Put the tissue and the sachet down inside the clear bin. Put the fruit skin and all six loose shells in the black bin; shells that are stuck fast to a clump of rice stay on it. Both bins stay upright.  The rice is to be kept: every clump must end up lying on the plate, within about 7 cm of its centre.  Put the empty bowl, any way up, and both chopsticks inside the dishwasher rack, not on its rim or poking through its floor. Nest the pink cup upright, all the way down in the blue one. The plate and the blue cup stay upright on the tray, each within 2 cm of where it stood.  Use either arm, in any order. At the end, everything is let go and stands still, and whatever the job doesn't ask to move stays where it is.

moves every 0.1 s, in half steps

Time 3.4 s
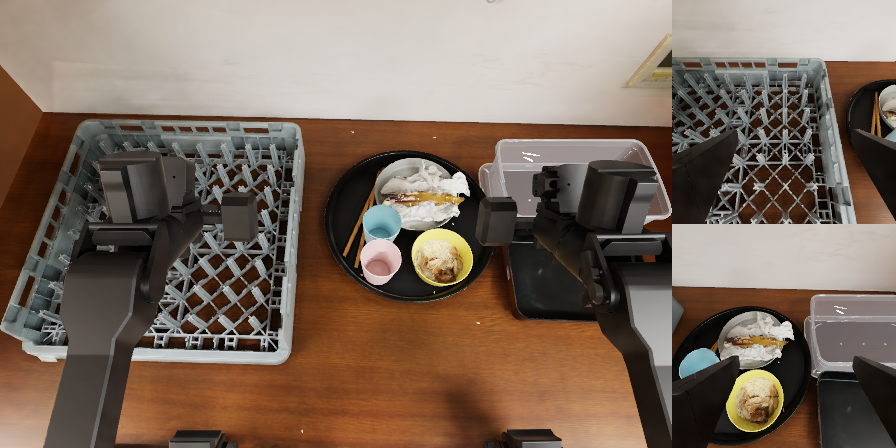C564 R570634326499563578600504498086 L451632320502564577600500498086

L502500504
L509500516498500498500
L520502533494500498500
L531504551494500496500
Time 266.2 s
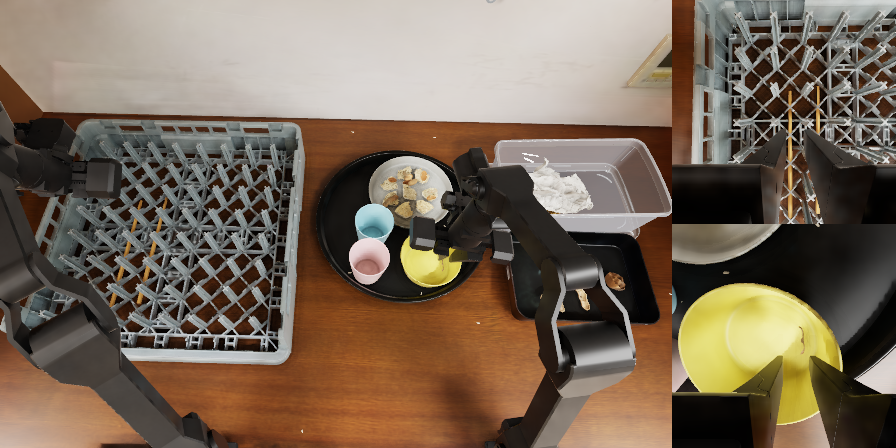C564 R553692325485599495598514484019 L390651340498591541600503498013

hold
hold
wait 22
R500498500500500500480
R500500500500500500480
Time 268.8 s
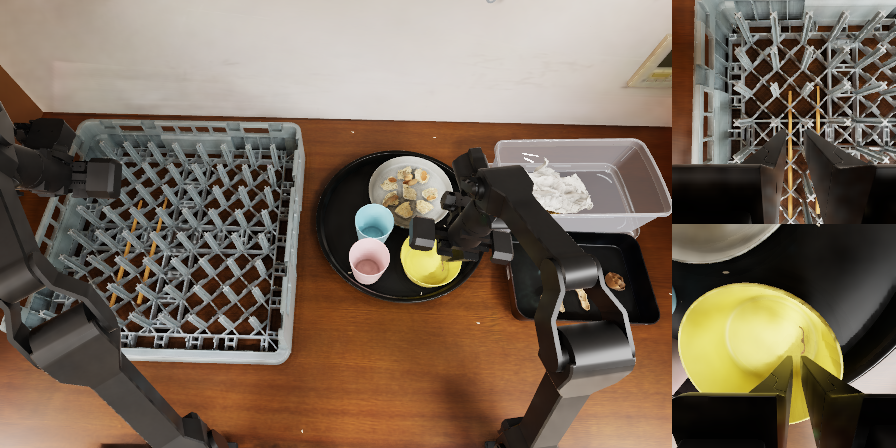C564 R553692325486599495598514484003 L390651340498591541600503498013

R502500500500500500494
hold
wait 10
R502508502502500500500
R504532504508500504500
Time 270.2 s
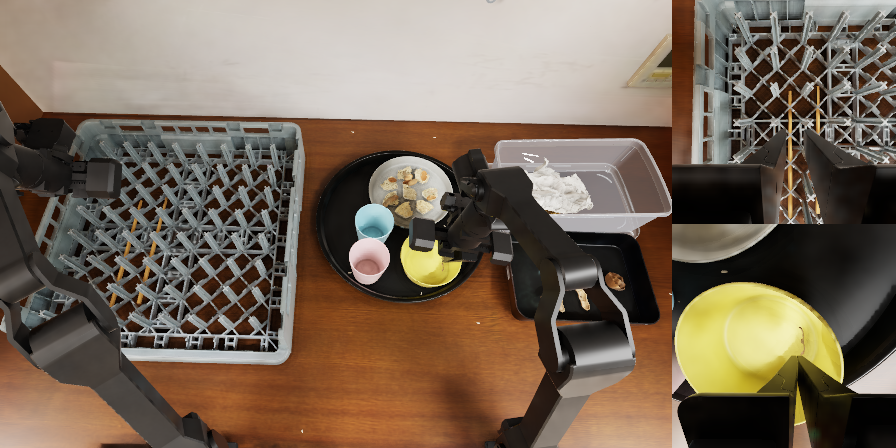C564 R553694325485599496598514484000 L390651340498591541600503498013

R508546506514500505500
R508540504512500505500
R504518502506500502500
hold
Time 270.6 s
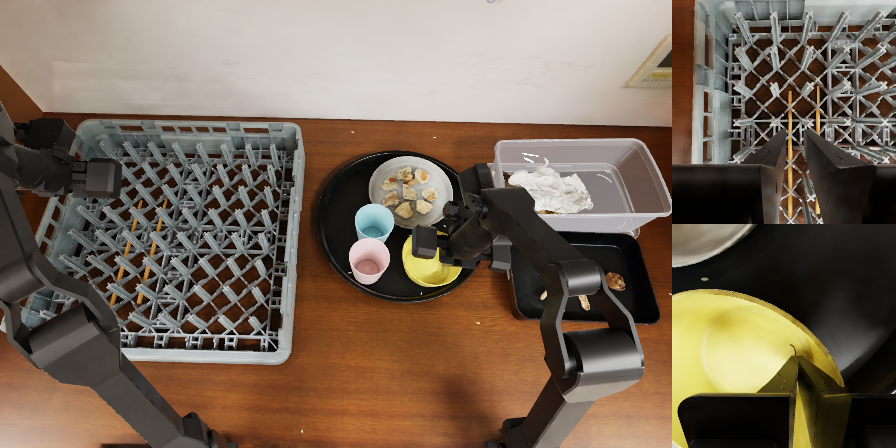C564 R554700325482598502597518485000 L390651340498591541600503498013

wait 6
R498502502
hold
hold
hold
R490508501
R484510499
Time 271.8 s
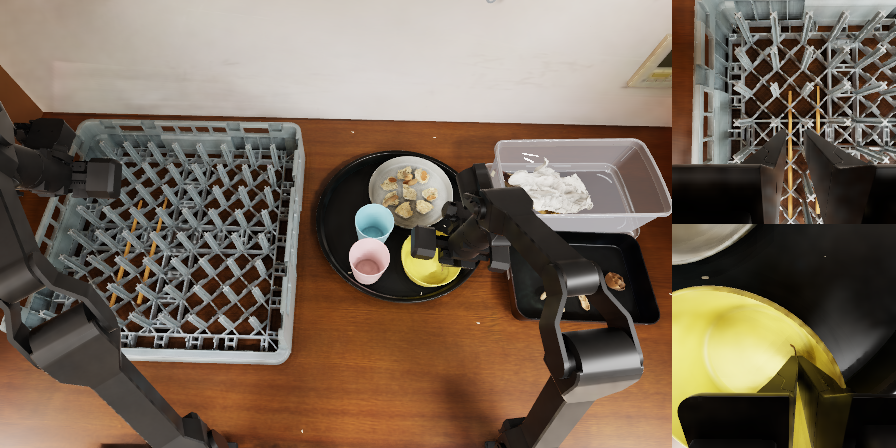C564 R554700325483598503597517485000 L390651340498591541600503498013

R480508497
R478504495
R476502495
R480500495
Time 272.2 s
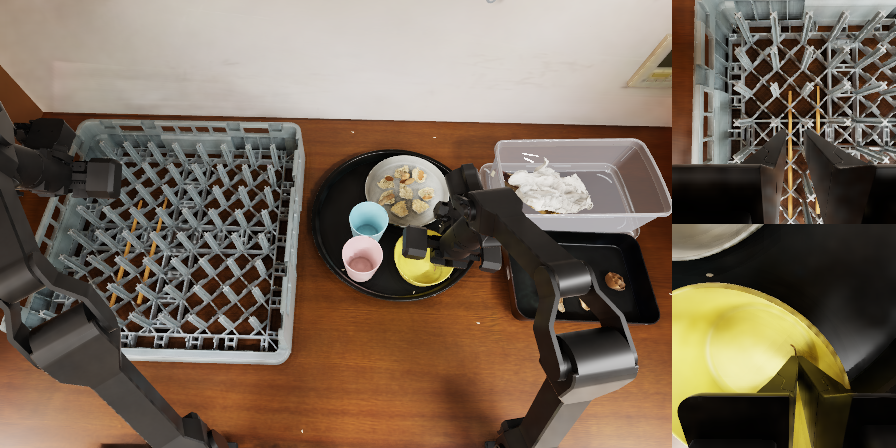C564 R550700326483599503597517485000 L390651340498591541600503498013

R486502495
R496502498
hold
R500492498
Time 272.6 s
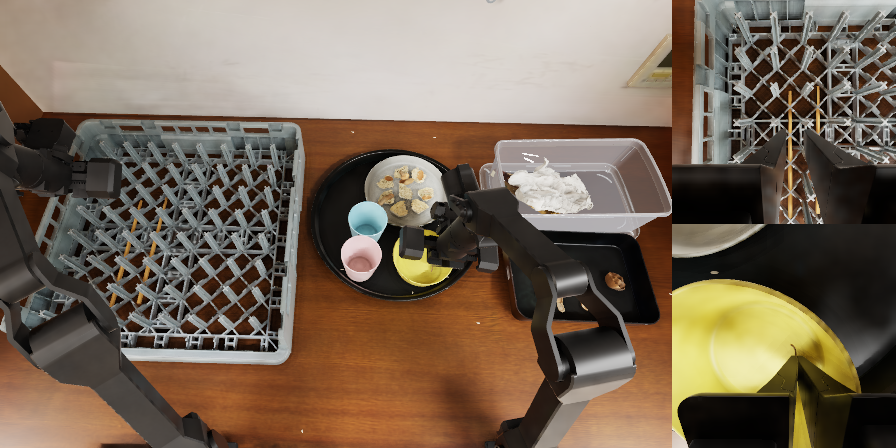C564 R549700325483599503597517485000 L390651340498591541600503498013

R500480498
R498460498500500502520
R498448500500500502520
R498466502500500500516
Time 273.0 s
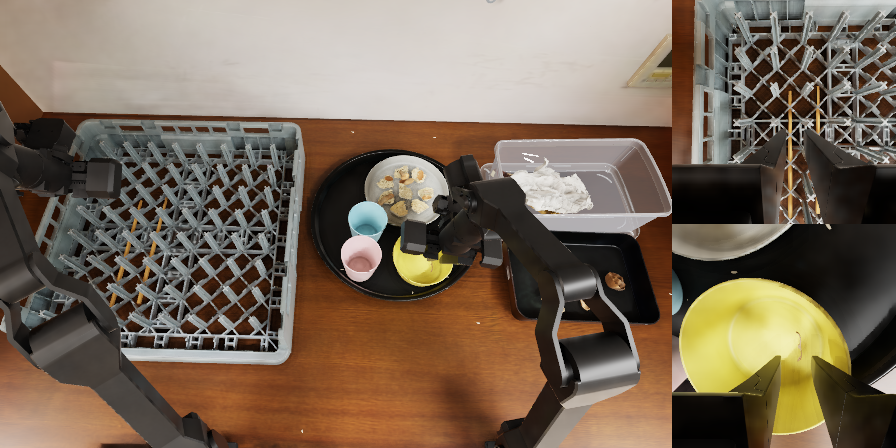C564 R548693325482598502597518485022 L390651340498591541600503498013

R500488500
hold
hold
hold
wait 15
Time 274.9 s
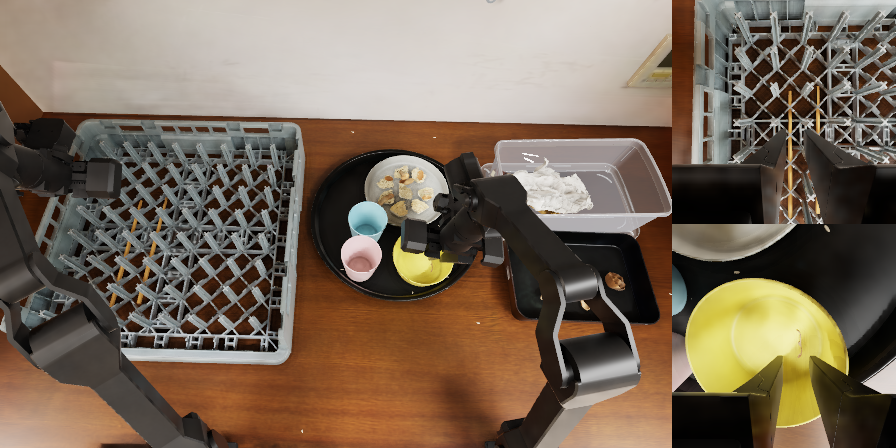C564 R548692325483599502597517485019 L390651340498591541600503498013

R500502500500500500480
R500500500500500500480
R500502500500500500494
hold
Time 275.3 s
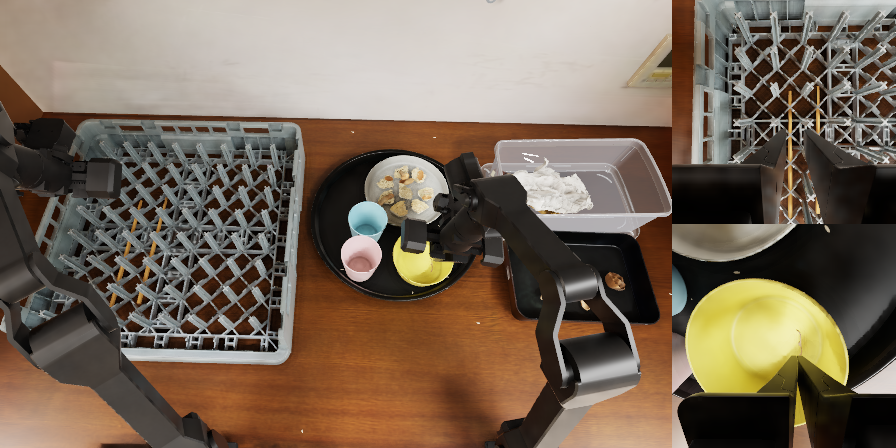C564 R548692325483598502597517485000 L390651340498591541600503498013

hold
hold
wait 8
R500516502500494500500
R502546504500484502500
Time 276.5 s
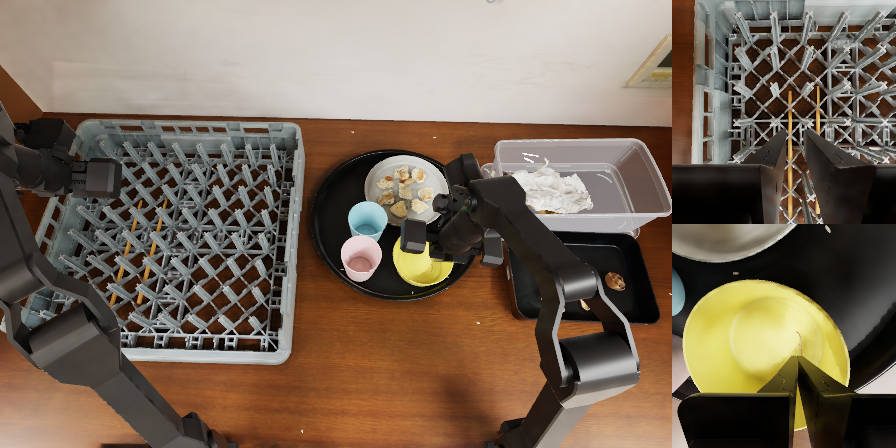C564 R548694325482598502598518487000 L390651340498591541600503498013

R502554502500482504500
R500532500500490502500
R500506500
hold
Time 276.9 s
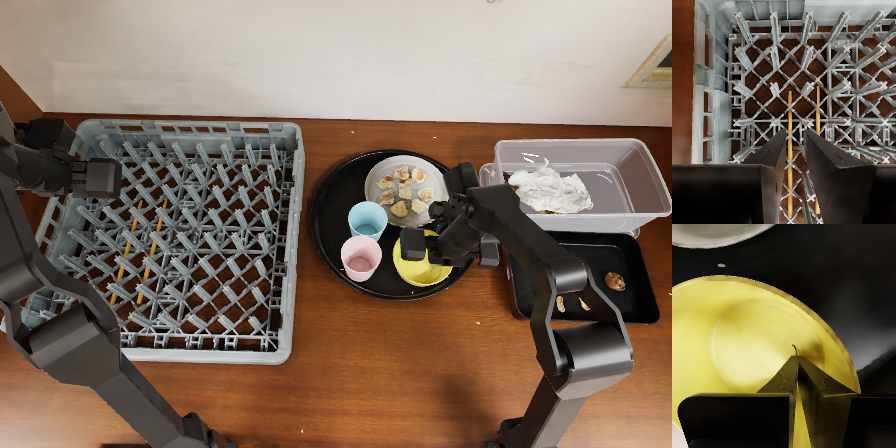C564 R548700325481598501598519493000 L390651340498591541600503498013

hold
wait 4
R492502500
R484502501
R480500501
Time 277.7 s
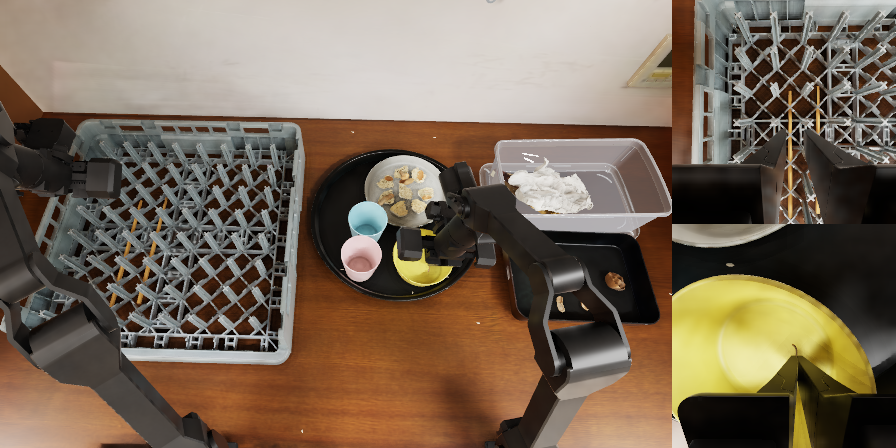C564 R546700325481598501598519493000 L390651340498591541600503498013

R480502499
R480502499
R480502501
R486502501
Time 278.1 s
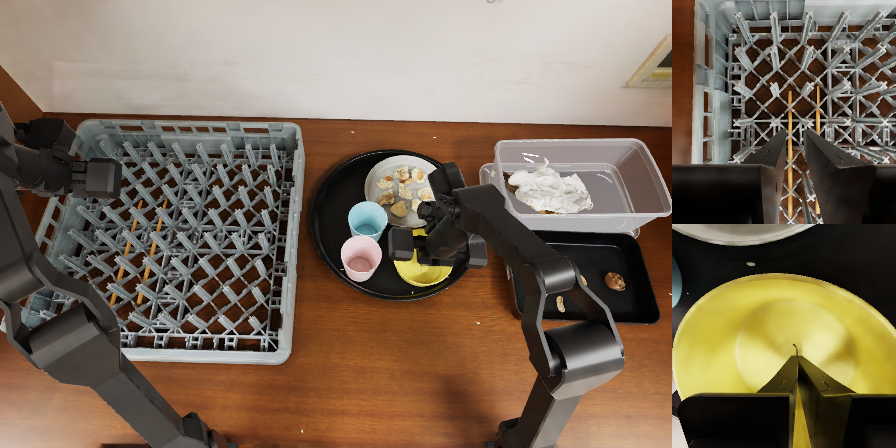C564 R543700325481598501598519493000 L390651340498591541600503498013

R494502500
hold
R502492498
R502480498
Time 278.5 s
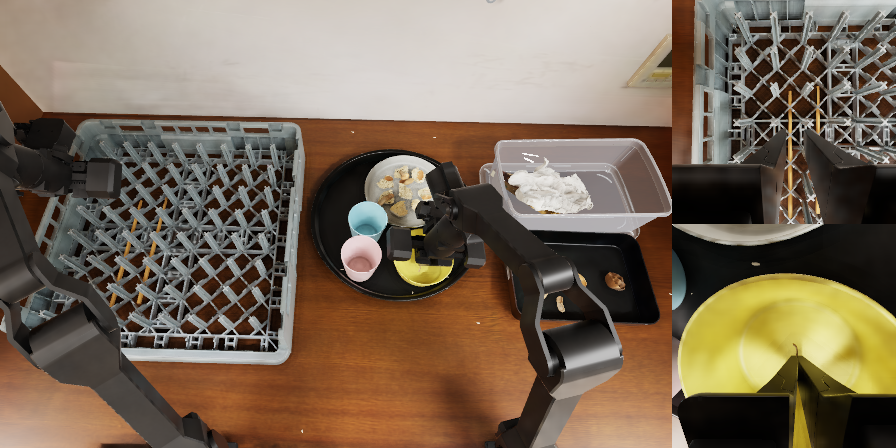C564 R542699325481598501598519493000 L390651340498591541600503498013

R502462500500500500520
R498448500500500502520
R500464500502500500516
R500488500
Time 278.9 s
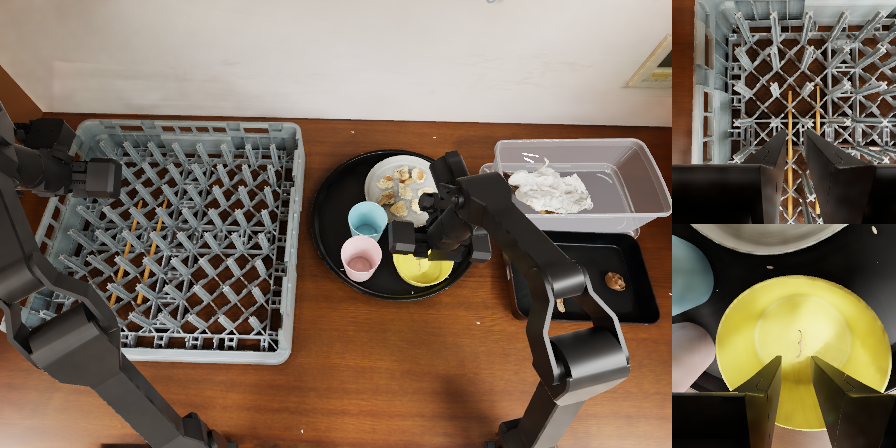C564 R542692325481598501598519493020 L390651340498591541600503498013

hold
hold
hold
hold
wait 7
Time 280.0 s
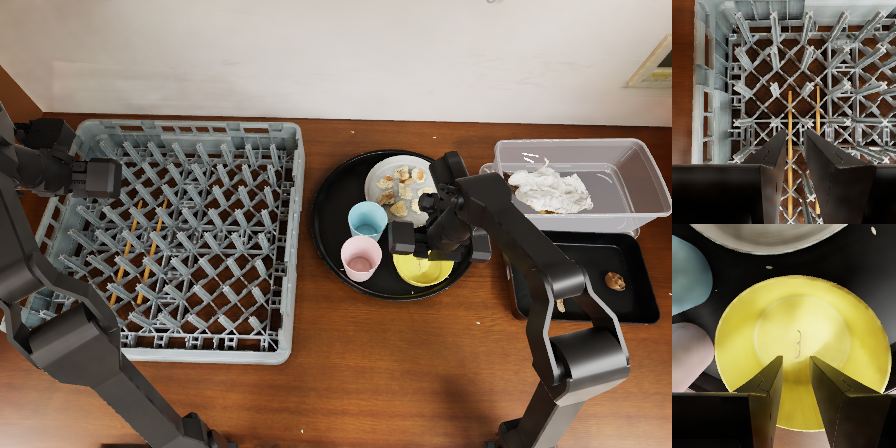C564 R542692325481598501598519493019 L390651340498591541600503498013

R506506502499498490516
R510510501499496482516
R512516499499496478507
R512516499499496480500
